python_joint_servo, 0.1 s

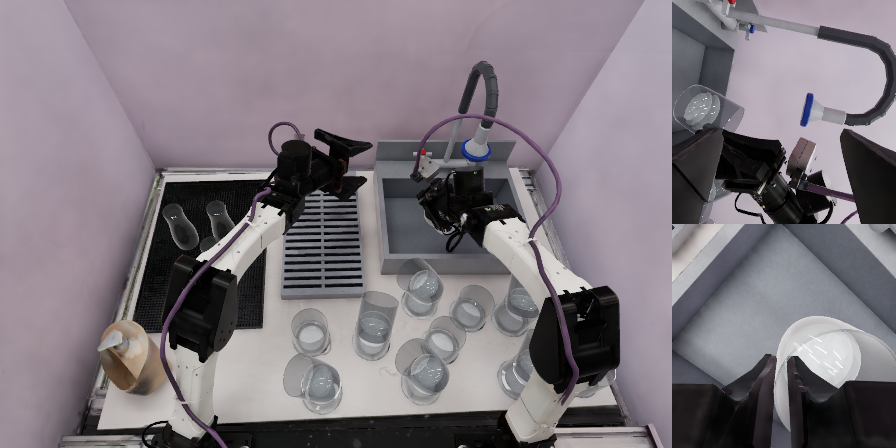R joints 11 105 85 -21 -10 -29, 490 -190 162, 69 33 -64, 60 -76 25, 7. L joints -23 122 102 6 20 -91, 541 -21 276, 71 -67 -21, 22 -7 97, 85. Camera -85 46 934, 57 -1 -82, 0 -100 1
right.servo_j([0.196, 1.835, 1.477, -0.360, -0.180, -0.501])
right.gripper.move(0.007)
left.servo_j([-0.402, 2.121, 1.788, 0.112, 0.350, -1.595])
left.gripper.move(0.085)

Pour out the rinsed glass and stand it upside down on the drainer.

right.servo_j([0.126, 1.873, 1.528, -0.255, -0.240, -0.552])
right.gripper.move(0.000)
left.servo_j([-0.431, 2.205, 1.866, 0.096, 0.394, -1.719])
